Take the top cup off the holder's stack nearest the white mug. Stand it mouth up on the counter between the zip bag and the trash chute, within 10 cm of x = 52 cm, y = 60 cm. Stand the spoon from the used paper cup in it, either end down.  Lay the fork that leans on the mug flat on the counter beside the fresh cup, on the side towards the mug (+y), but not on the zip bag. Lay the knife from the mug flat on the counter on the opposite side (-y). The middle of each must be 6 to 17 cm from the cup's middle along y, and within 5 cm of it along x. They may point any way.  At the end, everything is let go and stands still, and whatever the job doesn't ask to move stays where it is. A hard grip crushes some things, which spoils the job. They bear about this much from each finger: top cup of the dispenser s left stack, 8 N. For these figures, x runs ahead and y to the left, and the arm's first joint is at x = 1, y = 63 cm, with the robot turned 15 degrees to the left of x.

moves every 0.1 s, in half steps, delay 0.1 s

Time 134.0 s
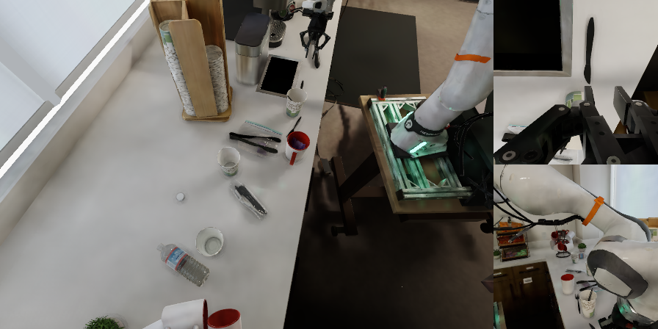C563 R571679480487587452596499473026e638561425

done
